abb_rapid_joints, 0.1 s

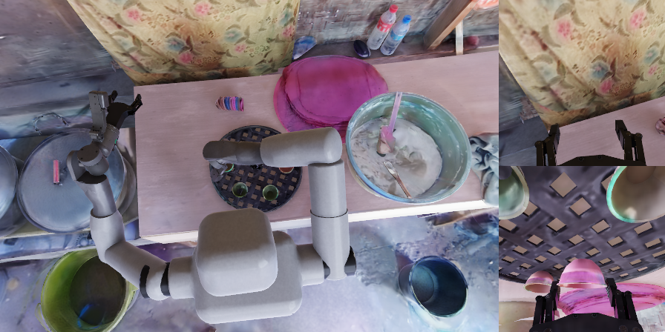R joints 121 -1 -127 -95 32 54 69, 387 -71 76, 20 -43 -88, 90 44 -1, 59. L joints -27 44 -8 -109 -49 61 -7, 570 332 300, 94 -24 -25, -25 -97 -3, 72. Camera 33 -23 1135, 29 -2 -96, -10 -99 -1
T_ROB_R: MoveAbsJ [120.5,-1.1,-127.3,-94.9,31.8,54.0,69.4], vmax, fine, tool0;
T_ROB_R: g_MoveTo 59.1;
T_ROB_L: MoveAbsJ [-27.4,44.4,-8.4,-109.2,-48.9,61.2,-6.7], vmax, fine, tool0;
T_ROB_L: g_MoveTo 72.4;

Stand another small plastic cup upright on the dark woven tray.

T_ROB_R: MoveAbsJ [119.7,-6.3,-128.6,-95.6,31.4,58.0,69.9], vmax, fine, tool0;
T_ROB_R: g_MoveTo 54.3;
